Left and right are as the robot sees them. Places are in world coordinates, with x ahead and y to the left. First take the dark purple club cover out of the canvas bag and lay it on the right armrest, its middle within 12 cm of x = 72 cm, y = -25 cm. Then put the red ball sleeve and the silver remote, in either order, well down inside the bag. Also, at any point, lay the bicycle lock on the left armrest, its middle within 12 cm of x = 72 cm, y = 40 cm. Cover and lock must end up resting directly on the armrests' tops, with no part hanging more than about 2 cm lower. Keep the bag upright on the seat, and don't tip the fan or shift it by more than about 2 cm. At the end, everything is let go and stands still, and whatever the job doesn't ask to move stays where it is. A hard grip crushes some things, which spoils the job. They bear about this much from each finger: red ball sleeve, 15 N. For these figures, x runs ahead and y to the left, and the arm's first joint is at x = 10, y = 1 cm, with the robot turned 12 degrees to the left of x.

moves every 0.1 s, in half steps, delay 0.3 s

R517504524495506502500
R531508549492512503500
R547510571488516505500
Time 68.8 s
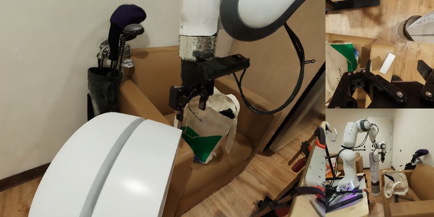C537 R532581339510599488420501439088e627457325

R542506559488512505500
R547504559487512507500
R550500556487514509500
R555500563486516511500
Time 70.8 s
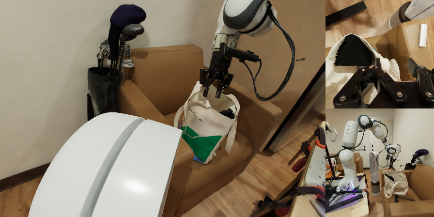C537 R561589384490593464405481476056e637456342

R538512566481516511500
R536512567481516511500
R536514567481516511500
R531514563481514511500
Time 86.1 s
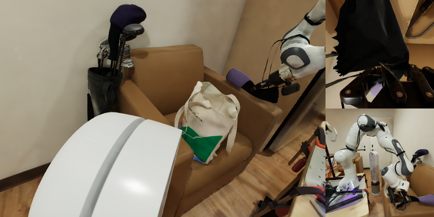C537 R649615457469580552414500449030e651469369

R489510530506496501490
R489506530506496501490
R487500530506496501490
R487498530506496501490
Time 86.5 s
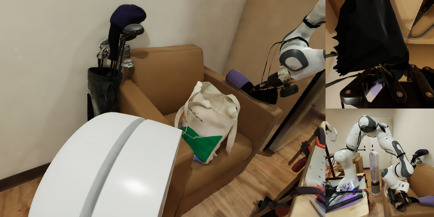C537 R649617458469579552414500450030e651470370

R487498530506496501490
R487498527506496501490
R488500523506496501490
R492500516
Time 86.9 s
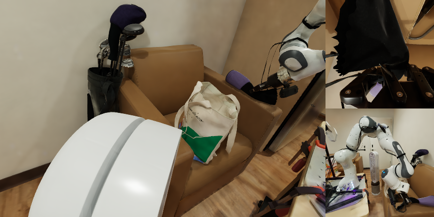C537 R649618458469579552414500449030e650471371

R496500507
hold
hold
hold
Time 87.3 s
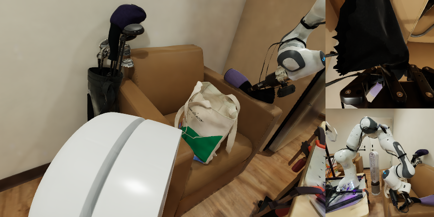C537 R648618461468578554415501448030e649472372

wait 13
R499498497500500500530
R499498497500500500530
R499498497500500500529
R499498497500500500519
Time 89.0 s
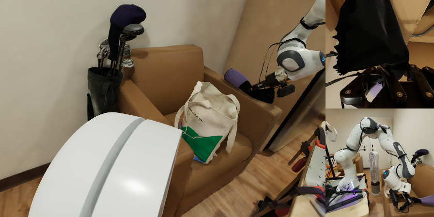C537 R648618462468578554415501448031e649473372

R501500498500500500510
hold
hold
hold
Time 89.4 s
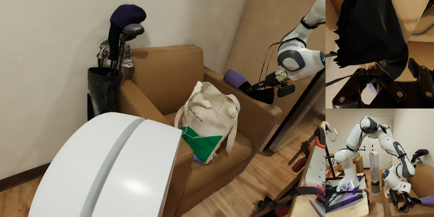C537 R648618461468578554415501448059e649472371

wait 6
R504468488497498496500
R507436477496496496500
R508396457494490490500
R510366440492486485500
R504348424491482478500
R499344412490478470500
R490356408490474466500
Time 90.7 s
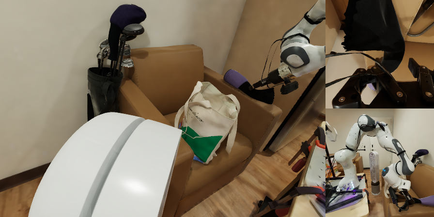C537 R649611459468579552417503444060e651467367

R486374412493472465500
R488410434497482474500
R488428443498482472500
R497446456500484473500
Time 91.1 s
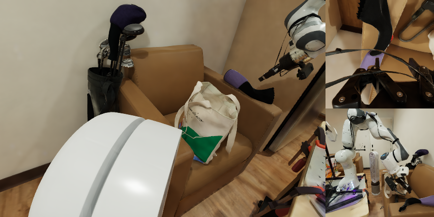C537 R648591449473586544427512433060e656454350

R495454466500486473500
R485458468504482470512
R477462470507478468512
R469476473508472466509
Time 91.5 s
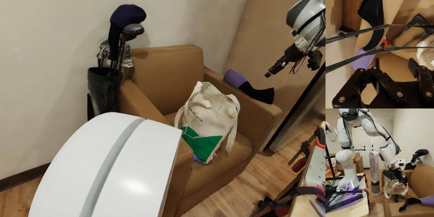C537 R647582440480590538439519423060e661447338

R464488478510466462500e529494483
R458510486509460460500
R453532490510456458500
R445558497506452461500e474522565
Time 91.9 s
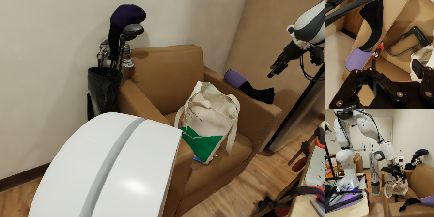C537 R645580436488593535451525417072e665445333

R444584505504448462500e455532589
R453580517502460470500e452534592
R454590533499466479500
R453590546496470485500
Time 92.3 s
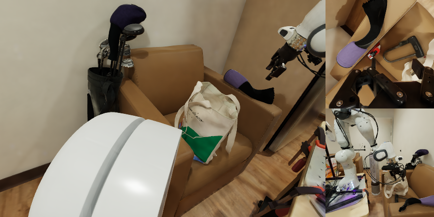C537 R640582432496593536472533410072e666446334

R451588549496470489500
R446592549494470495500
R448590546495470497500
R453584546495472502500
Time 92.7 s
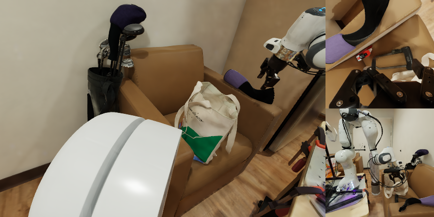C537 R635594431503595532494533406072e661450344

R457570541496478503500
R461560538496482504500
R462548535497486505500
R463540533496488507500
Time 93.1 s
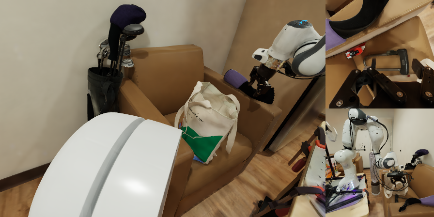C537 R631606433503596528509527404072e656456355

R467534530499490506500
R469530527499492506500
R471528526499494506500
R470526525499494506500
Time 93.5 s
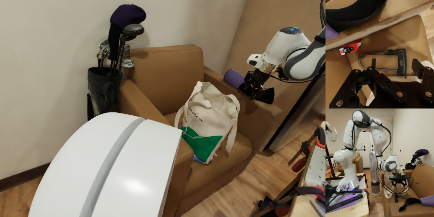C537 R628613434501597524516524404072e655461361

R472526524499494506500
R474524525499496506500
R477518524
R478512522
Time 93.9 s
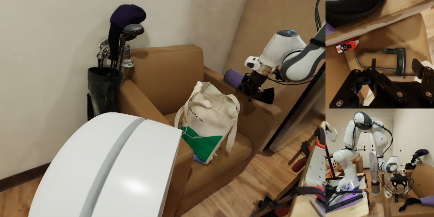C537 R627616435500597523519522404072e655463364

R480508521
R481506520
R481506520
R481506520
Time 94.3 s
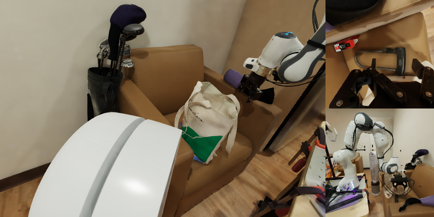C537 R626618435499598522520521404072e656465366

R485506517
R489506513
R492504507
R495502502
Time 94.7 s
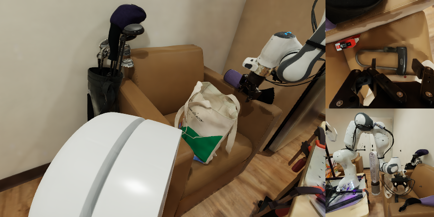C537 R625618437498598522520522405072e656465367

hold
hold
hold
hold
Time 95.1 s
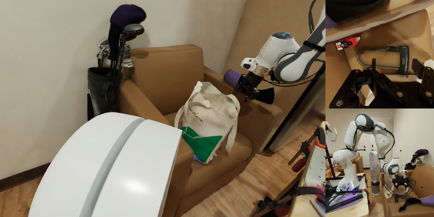C537 R624619438497597522520522405072e656466368

R502498496
R502498496
R502498496
R502498496
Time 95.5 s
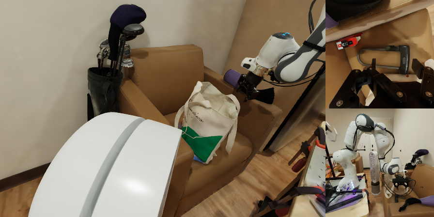C537 R624619438497597522520523405072e656467369

R502498496
R502498496
R502498496
R502498496
R502498496
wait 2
R502496501
R502496501
hold
R488524496495490506500
R476552490488480514500
R478556491488478514500
R474578494484474519500
R464590500485472521500
R462576508487476518500
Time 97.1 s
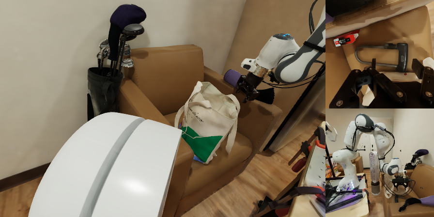C537 R622621436494598520523521405072e659468370

R458584508486478520500
R454588506481476520500
R451596500478476518500
R451600500475478519500
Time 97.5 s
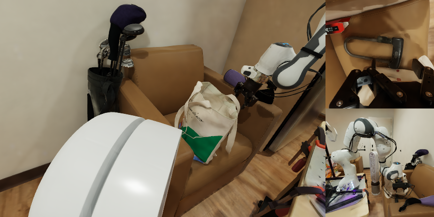C537 R620630433484598511531516406072e669476378

R451602500476482517500
R452604498474486516500
R455604496474494516500
R459602493473498513500
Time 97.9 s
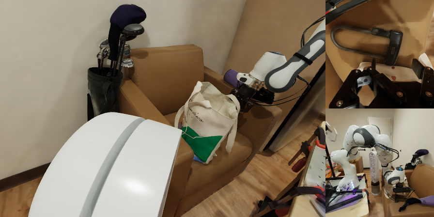C537 R615640431476597500539509409072e678488385

R466602492473504513500
R471604490476510513500
R476602490480512513500
R479596489483512512500
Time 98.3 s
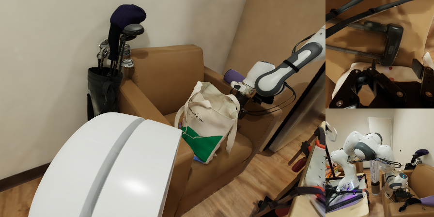C537 R610653428471595487541501409072e684504390

R482580491488510510500
R482568496492508507500
R483558498497506505500
R484552501500504504500
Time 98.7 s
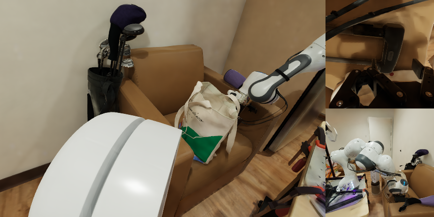C537 R608665425466592481534494406072e685516392

R486548502
R489540504
R489538504
R489538504502500501500
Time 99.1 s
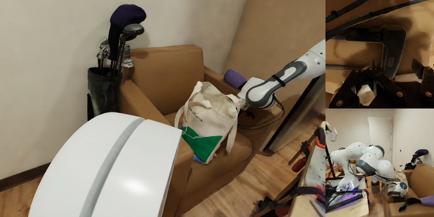C537 R607671423463591480531492405072e686523393

R487540503
R486542502504500500500
R487538503
R490534502
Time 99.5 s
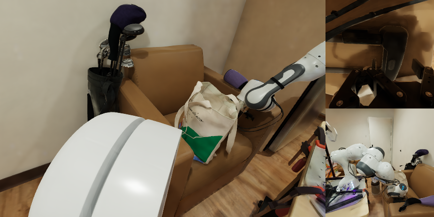C537 R606674423462590481530492405072e685526393

R492528503
R495524506
R495522506
R496522504
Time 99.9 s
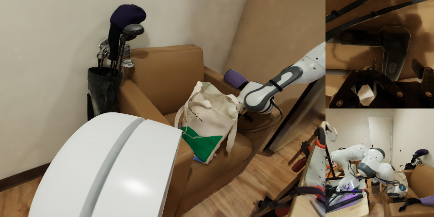C537 R605676422462591482529493405072e684528393

R495520502
R495516502
R497508501
hold
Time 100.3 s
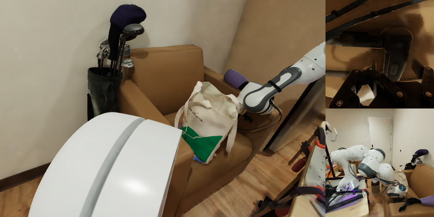C537 R605677423462591482529494405072e683529393

hold
R502496501
R503496499
R501496498
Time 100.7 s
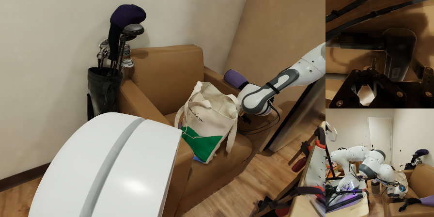C537 R604679423462591482529494405072e682531393

R501496498
R501496498
R501496498
R501496498
R501496498
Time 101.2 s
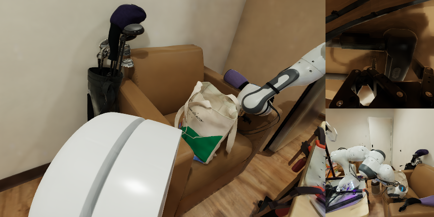C537 R604679423462591483529494405072e682531393

R501496498
R501496498
R501496498
R501496498
R501496498
R501496498
R501496498
R502496496499500502460
R502496496499500502460
R502498496499500502462
R499498497500502500472
R498498499500500500477
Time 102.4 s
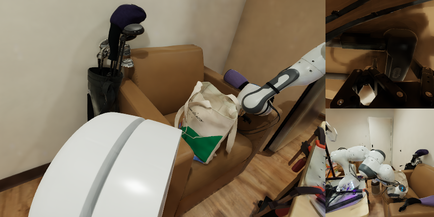C537 R604679423462591483530494405063e682530393

R498498499500500500477
R498498499500500500477
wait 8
R503484504497496496490
R506468510495492493490
R512454517493488487490
R515442523492484485490
R514434530495482484490
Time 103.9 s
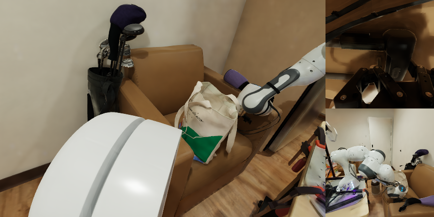C537 R604679423462591482530494405053e683530393

R513430538497482483490
R513428542498480481490
R513426547497478479490
R514418556499474475490
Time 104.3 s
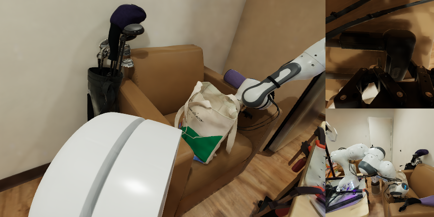C537 R607674424468592476535488407053e682525393

R515410568501472471490
R517402582504468469490
R517394591506464465490
R517388600510462462490
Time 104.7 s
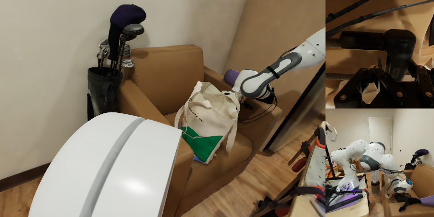C537 R609665427480594471543482411053e678516393

R519386606513462462490
R521384609515462461490
R523380610517464462490
R523376606517468466490
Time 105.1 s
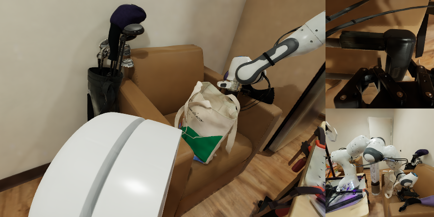C537 R611653435498595470554476419053e670508392

R521368600517472470490
R515362590517476475490
R511354581517480479490
R500348567513486487490
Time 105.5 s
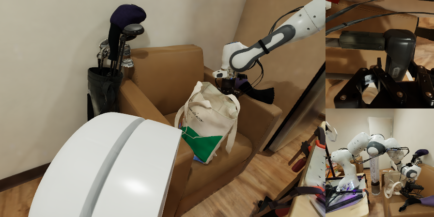C537 R612638445517596477563471428053e662500390

R491344554513490491490
R474344534510496498490
R460348513507500504490
R446358491505502507490
